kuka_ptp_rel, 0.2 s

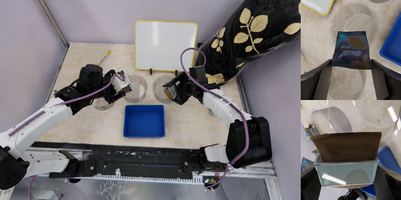R joints 10 77 48 -20 -20 67, 322 -159 141, 54 45 -71, -55 -46 -70, 74. L joints -35 73 59 -22 8 37, 309 83 211, 57 -58 -58, -82 -39 -41, 63. Camera -123 -47 864, 49 -2 -87, -5 -100 0

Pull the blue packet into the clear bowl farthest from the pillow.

R: PTP_REL {A1 0.23, A2 -0.75, A3 -1.39, A4 2.67, A5 0.76, A6 -3.54}
R: GRIP(34.1)
L: PTP_REL {A1 5.75, A2 -0.01, A3 0.34, A4 -2.16, A5 3.27, A6 0.14}
L: GRIP(60.8)
